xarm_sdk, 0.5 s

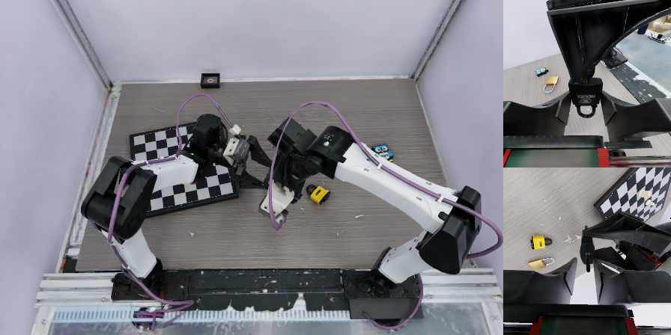R 234 -41 210, 14 37 -92, 35 85 40, 34. L 242 -16 180, -37 -93 -4, -92 37 -11, 53. Camera -172 12 953, 49 2 -87, 0 -100 -3
right.set_servo_cartesian([233.9, -40.7, 209.9, 156.5, -0.7, 157.5])
right.set_gripper_position(337)
left.set_servo_cartesian([242.4, -15.7, 179.9, -108.2, -83.3, 176.3])
left.set_gripper_position(522)

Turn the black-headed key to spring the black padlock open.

right.set_servo_cartesian([230.0, -46.9, 229.0, 156.1, -1.0, 158.1])
right.set_gripper_position(341)
left.set_servo_cartesian([246.8, -14.3, 168.8, -146.3, -85.7, 216.9])
left.set_gripper_position(127)
